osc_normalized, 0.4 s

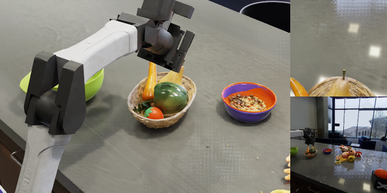R 551 155 141, 77 29 -57, 27 -95 -12, 61. Camera -253 -621 791, 57 61 -55, 73 -69 0

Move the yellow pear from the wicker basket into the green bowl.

[0.222, 0.093, -0.189, 0.001, 0.007, 0.011, -0.65]
